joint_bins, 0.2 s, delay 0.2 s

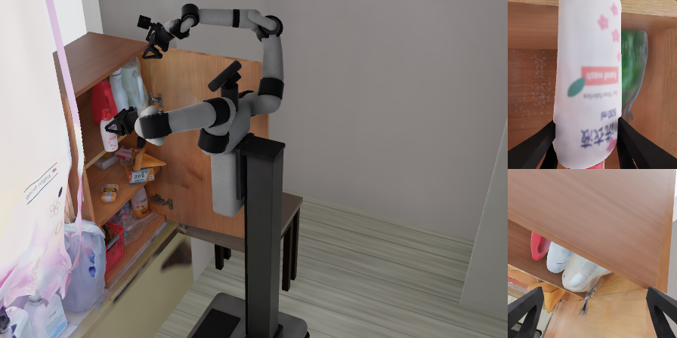R joints -149 54 -101 -98 122 50 10, 389 -145 591, 78 3 -62, 31 -88 36, 89. L joints -103 66 -105 -141 -79 20 -70, 412 109 388, 92 19 -36, -20 98 2, 45. Camera -838 1714 1545, 32 -76 -56, -92 -39 0

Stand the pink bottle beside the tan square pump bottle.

128 128 128 128 128 128 128 252 147 107 102 148 100 160 126 92
